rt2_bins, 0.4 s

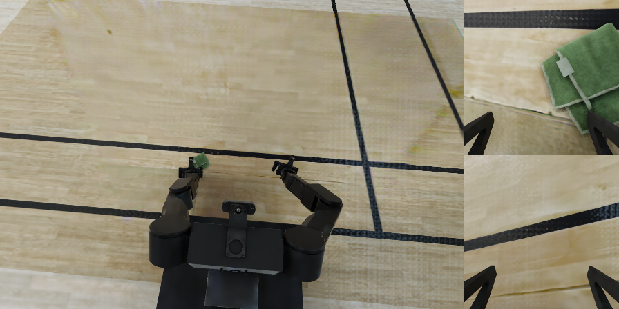R 569 -249 138, 77 7 -63, -12 -96 -26, 99. L 537 318 28, 63 29 -72, 21 -96 -20, 99. Camera -117 9 1459, 48 3 -88, 9 -100 1

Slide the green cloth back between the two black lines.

0 128 128 128 128 128 128 2 125 140 128 125 128 137 3
